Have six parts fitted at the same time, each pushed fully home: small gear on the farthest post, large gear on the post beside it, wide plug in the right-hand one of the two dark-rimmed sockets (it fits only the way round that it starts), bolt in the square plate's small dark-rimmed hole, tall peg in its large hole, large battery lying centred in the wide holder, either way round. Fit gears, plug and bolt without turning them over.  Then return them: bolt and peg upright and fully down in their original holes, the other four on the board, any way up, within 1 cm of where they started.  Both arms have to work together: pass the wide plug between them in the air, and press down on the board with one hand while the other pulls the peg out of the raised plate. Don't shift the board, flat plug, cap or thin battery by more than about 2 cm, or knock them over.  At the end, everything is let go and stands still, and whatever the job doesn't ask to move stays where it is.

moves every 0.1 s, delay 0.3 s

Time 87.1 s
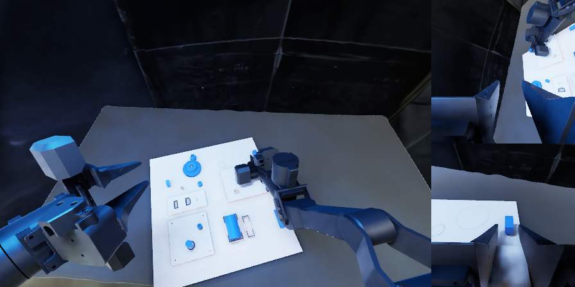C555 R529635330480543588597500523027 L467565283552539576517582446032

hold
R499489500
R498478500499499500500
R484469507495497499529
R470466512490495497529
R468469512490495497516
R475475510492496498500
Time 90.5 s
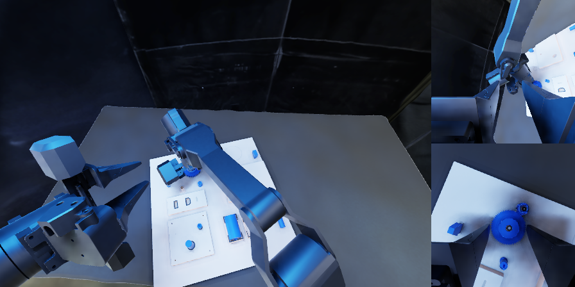C555 R474632321478592532583500556054 L467565283552539576517582446032

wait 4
R500506500
R501512500
R501511500
R500507500
R499503500
R500502500500500499460
R500500500500499499460
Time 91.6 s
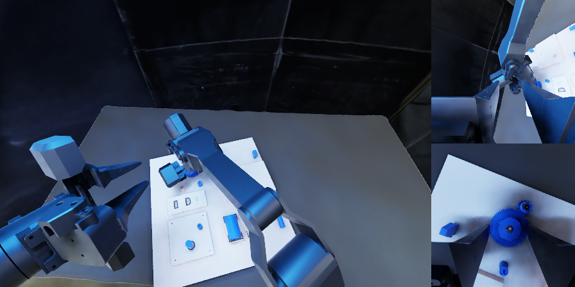C555 R474635321479592532583500556054 L467565283552539576517582446032

R500500500500500500461
R500501500500500500473
R500500500500500500473
R500500500500499500473
R500494499
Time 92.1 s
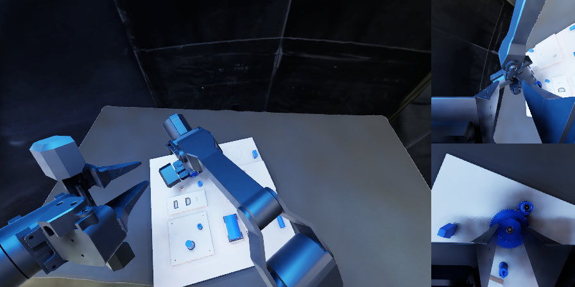C555 R474636321479592532583499556029 L467565283552539576517582446032

R500489499
R500485500
R500483500
R502483500
R503483502500501500490
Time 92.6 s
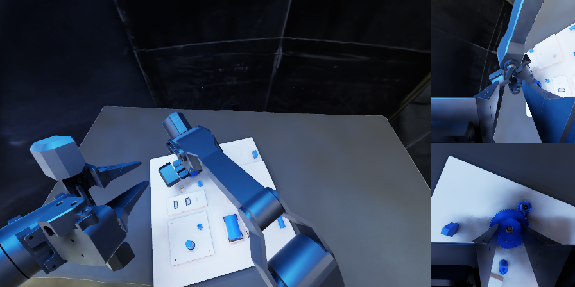C555 R474633321479592532583499556029 L467565283552539576517582446032

R511483506500503500490
R517483510501504500490
R513490508500503500490
R504495503
hold
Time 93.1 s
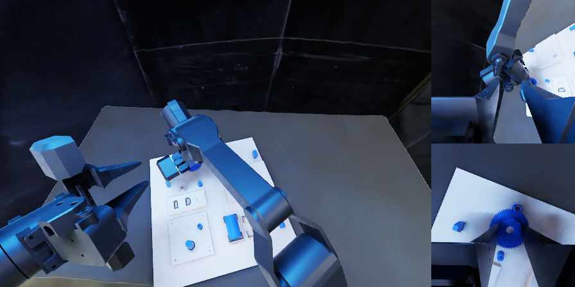C555 R476626322480592532584499554029 L467565283552539576517582446032

hold
hold
hold
R519506511501504500490
R560519531500514500490
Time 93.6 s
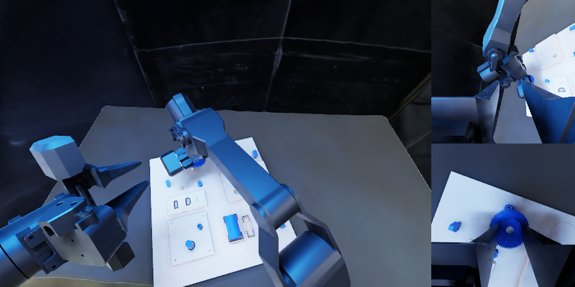C555 R478624323480592533585499553029 L467565283552539576517582446032

R596529542500521500490
R586525532500518500490
R541512513500509500490
R506501501
R497497499
hold
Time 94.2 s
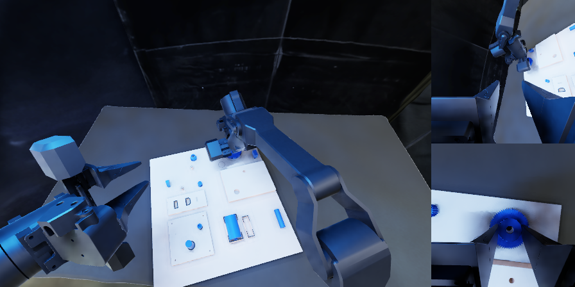C555 R510633336489592536595499531029 L467565283552539576517582446032

hold
hold
hold
hold
R500505500
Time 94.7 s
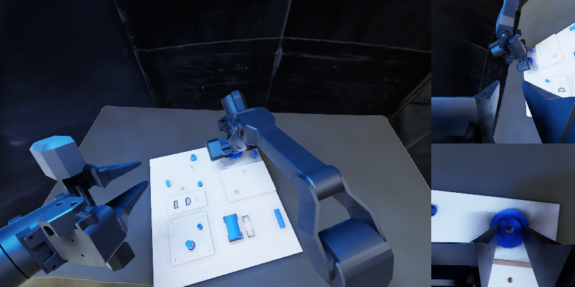C555 R510633335489592537595499531029 L467565283552539576517582446032

R500509501
R500508501
R500504500
R500501500
R500502500
R500501500500500500519
R500501500500499500519
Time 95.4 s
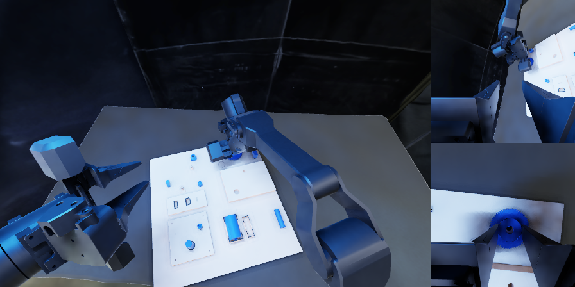C555 R510635336489592537595499531029 L467565283552539576517582446032

R501501500500500500518
hold
hold
hold
hold
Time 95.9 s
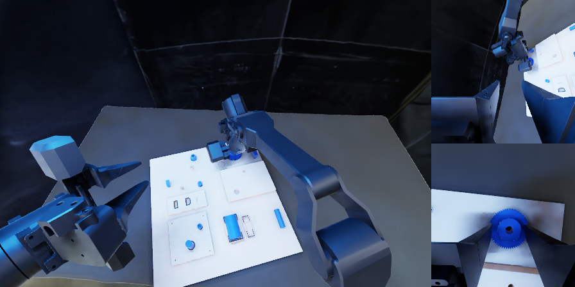C555 R510636336488592537595500531047 L467565283552539576517582446032

hold
R499492499
R499485499
R490477500501498500491
R481473500503496501491
R479477499503495501500
R483482499502497501500
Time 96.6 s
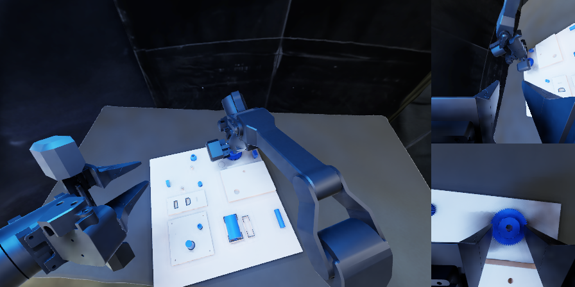C555 R509632335488592536595500531042 L467565283552539576517582446032

R492490500
R497496500
hold
hold
hold
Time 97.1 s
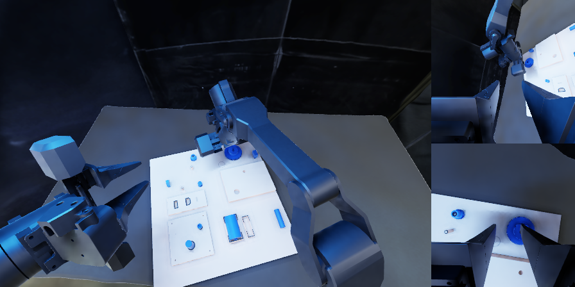C555 R502624335485591539593500536036 L467565283552539576517582446032

R471507498503494501500
R418521488507484503500
R402525481508482504500
R443515485504489503500
R490503498
R505499503
hold
